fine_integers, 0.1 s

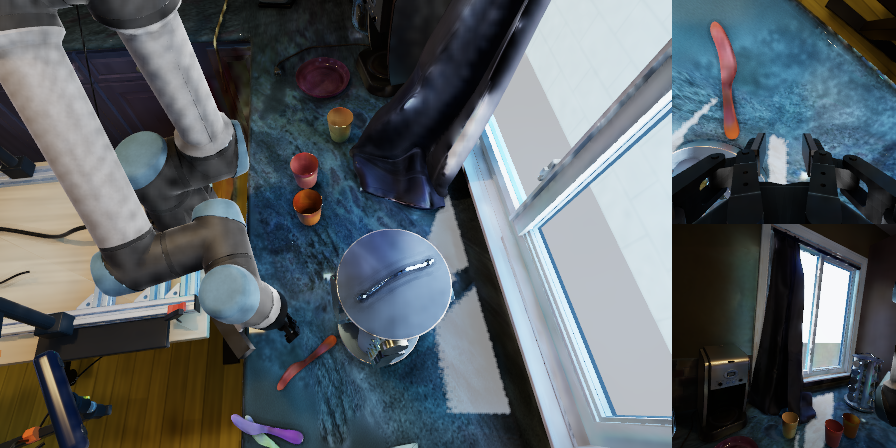R 266 -293 124, 15 10 -98, -59 81 0, 34. Camera 365 -475 892, 3 45 -89, 100 -7 -1
26568,-29345,12406,-9204,28224,812,3372

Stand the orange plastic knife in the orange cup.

31174,-32926,8370,-9209,28206,796,3365
